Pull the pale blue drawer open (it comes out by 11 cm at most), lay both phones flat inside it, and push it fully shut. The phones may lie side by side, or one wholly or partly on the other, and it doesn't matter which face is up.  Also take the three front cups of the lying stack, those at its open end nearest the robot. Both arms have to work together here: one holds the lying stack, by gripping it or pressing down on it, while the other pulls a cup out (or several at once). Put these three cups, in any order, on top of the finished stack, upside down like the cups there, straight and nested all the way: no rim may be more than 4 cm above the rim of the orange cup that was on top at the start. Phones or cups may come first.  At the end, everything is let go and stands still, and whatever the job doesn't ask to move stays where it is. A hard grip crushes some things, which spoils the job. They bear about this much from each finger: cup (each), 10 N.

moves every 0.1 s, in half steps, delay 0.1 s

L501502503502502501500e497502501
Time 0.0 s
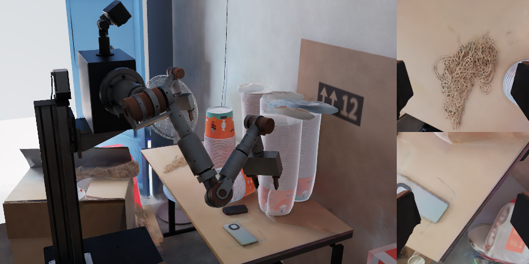C520 R570691623528595513586481452072e518668562 L488691832527596511585481452072e434673778

R495502502 L504504506507506498500e489506500
R495502502 L506514513512512496500e477514499
L506524517519518497500e464522499
L508530518522524498500e451528500
L509536516527530498500e440532500
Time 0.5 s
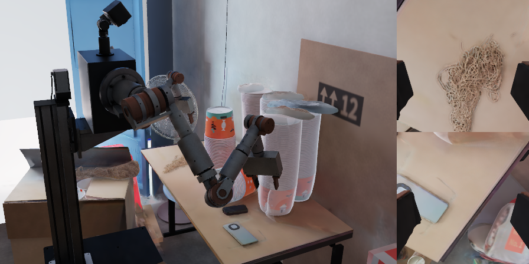C520 R570691623528595513586481452072e518668562 L489696834529594517580486442072e428677778

L510542513531536497500e425534498
L507548503532540500500e415534498
L509550493532546500500e406530497
L508552480533550498500e396528495
L504556463534554496500e386522494
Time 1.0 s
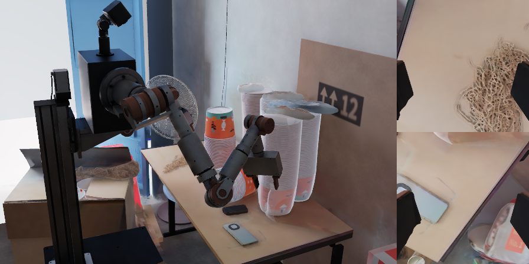C520 R570691623528595513586481452072e518668562 L492708835540586531553505415072e407685777

L501558442531558497500e380516493
L494558422527558496500e380508493
L486554406526560493500e374498491
L474552386523560492500e373490490
L466546375519560490500e377480490
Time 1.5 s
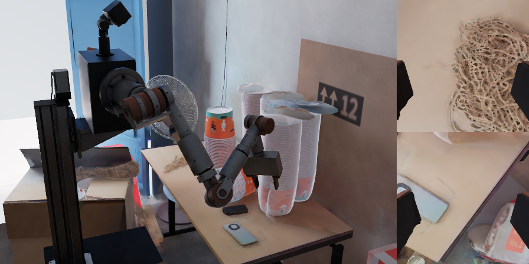C520 R570691623528595513586481452072e518668562 L491723816561575525504529404072e375687776

L454538361515558489500e381472491
L444526355511552487500e385464491
L435514354508548486500e392458489
L430502356504544484500e399454490
L427490363500540483500e407450491
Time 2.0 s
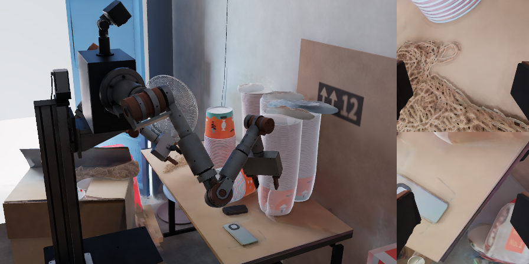C520 R570691623528595513586481452072e518668562 L478730778577564498463541417072e345678773

L428480377498534482500e418448491
L431472391498528484500e428450493
L439468405498522484500e438454493
L447466421495516485500e451458493
L457470440496512488500e461466495
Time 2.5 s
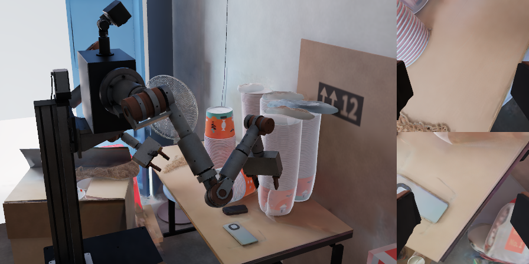C520 R570691623528595513586481452072e518668562 L460724749582552476449547428072e326666771

L471476458499508491500e473476498
L487482480500506496500e486486497
L498490495e496496499
L506492502
L506492502
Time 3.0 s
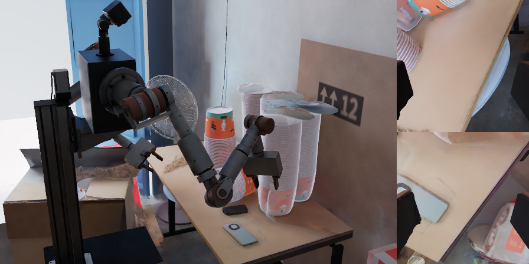C520 R570691623528595513586481452072e518668562 L453721741582548470446548430072e320661771

L506492502
L506494502
L504496501
L502498501
hold
L503502499503500497500e501500496
L506510490507506494500e507506498
L509524478513512490500e515516506
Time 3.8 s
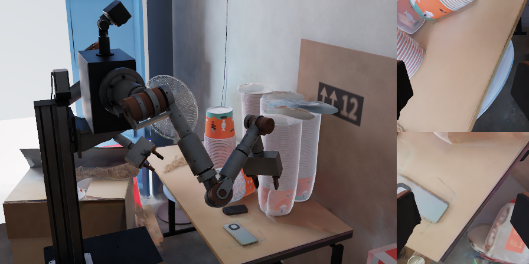C520 R570691623528595513586481452072e518668562 L454720740583546470447551432072e321662771

L514532469517518483500e523524511
L513544462524524477500e529528514
L513552462527526474500e537532515
L509560461530528473500e541534516
L504562463531528469500e546536518
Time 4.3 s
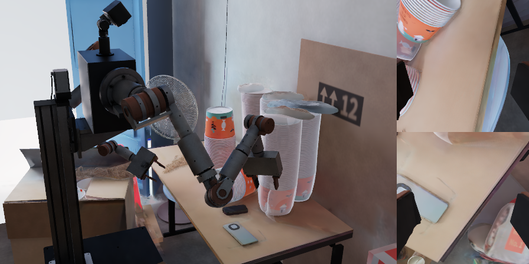C520 R570691623528595513586481452072e518668562 L457731731585537461448572455072e328668774

L500564468530528469500e550536520
L497564475529528471500e554536521
L493562484527528470500e554534521
L489556489525526469500e554530521
L488550497524522471500e552526521
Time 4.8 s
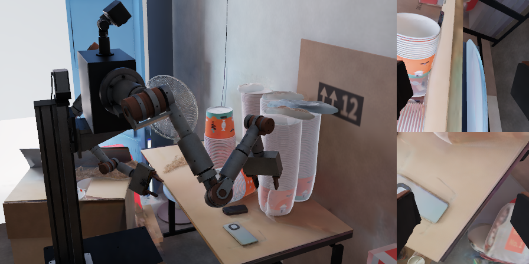C520 R570691623528595513586481452072e518668562 L455747724581524447465593489072e341677779

L486542503519518475500e546522518
L486536507515516478500e541518516
L490528509513512484500e536514512
L494518510509508488500e524510510
L495510507505506493500e515506506
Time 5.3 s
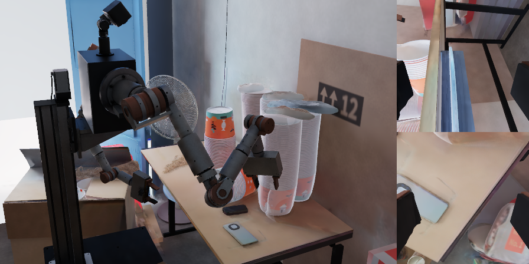C520 R570691623528595513586481452072e518668562 L451757725577516438485599507072e351682783

L499504502e508502501
hold
hold
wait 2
L506498502500500500495
L513496505500500500495
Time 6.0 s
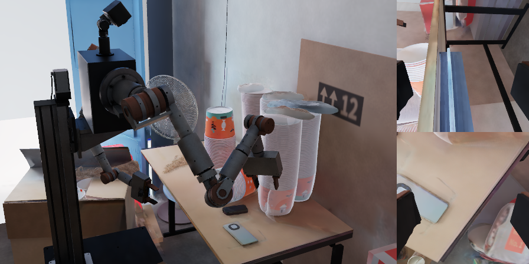C520 R570691623528595513586481452072e518668562 L451758725576516437487599509071e353683784

L515494506498500499491
L515494506499500497491
L517496507500500500491
L519496507500500500491
L520496510500500500491
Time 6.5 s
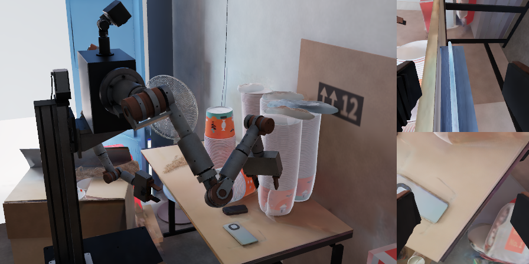C520 R570691623528595513586481452072e518668562 L455757727576516437487599509058e354683785

L522498509500500500491
L524498510500500500491
L526498510500500500491
L515498506500500500491
L502498501500500500491
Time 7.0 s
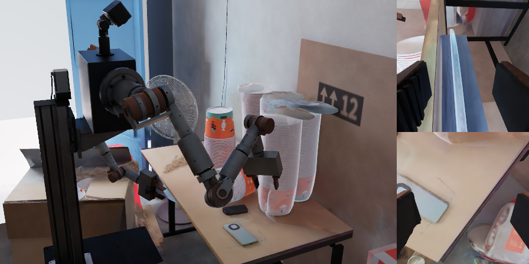C520 R570691623528595513586481452072e518668562 L460756730576516437488599510043e357684787

L498500499500500500491
L500500500500500500491
L500500500500500500491
L500500500500500500491
L500500500500500500491
